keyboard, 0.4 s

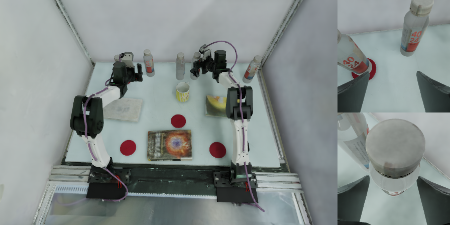R 145 846 813, -65 33 68, 72 0 69, 87. L -227 798 737, 16 33 93, 99 -1 -17, 87. Camera 950, -3 86 50, 100 3 0

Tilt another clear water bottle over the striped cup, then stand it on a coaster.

R> a2 f1 w3
